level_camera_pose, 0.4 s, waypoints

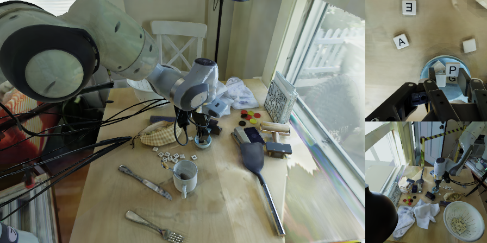R 61 645 591, 0 100 0, -18 -1 98, 35. Camera 694, -1 68 73, 100 2 0
R515661398500600500482499598035

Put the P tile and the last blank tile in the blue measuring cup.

R515661398500600500482500598005
